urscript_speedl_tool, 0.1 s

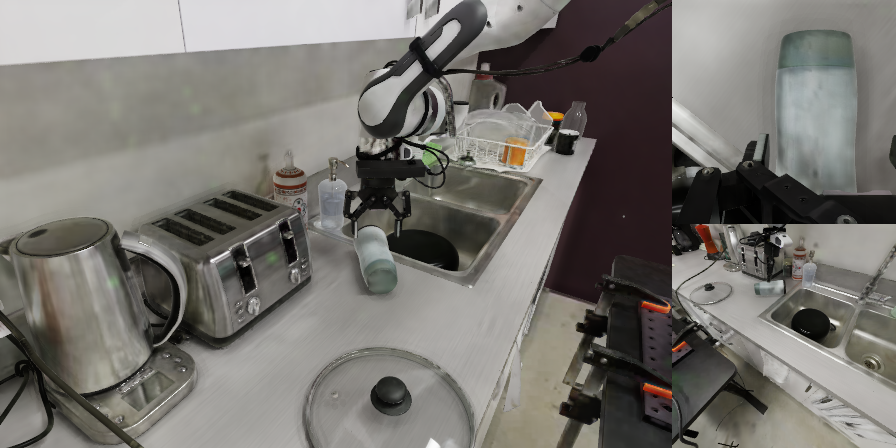R 96 432 777, 2 97 -25, -100 0 -8, 87. Camera 703, 1 46 89, 100 -2 0

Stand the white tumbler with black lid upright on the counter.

speedl(in_tool([-0.110, -0.002, 0.100, 0.00, -0.03, -0.09]), a=5)
rq_move(0)
